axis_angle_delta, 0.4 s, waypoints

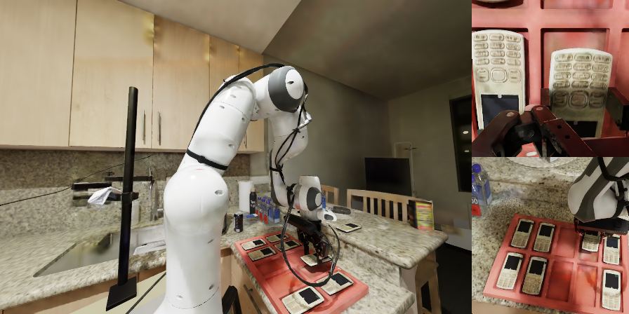R 502 -55 66, 0 0 -100, 31 95 0, 55. Camera -126 -287 467, 65 76 5, 76 -65 -1

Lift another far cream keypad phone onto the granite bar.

position: 7.5 -5.2 10.6; rotation: 0.00 0.04 1.00 1.7; gripper: 4.0
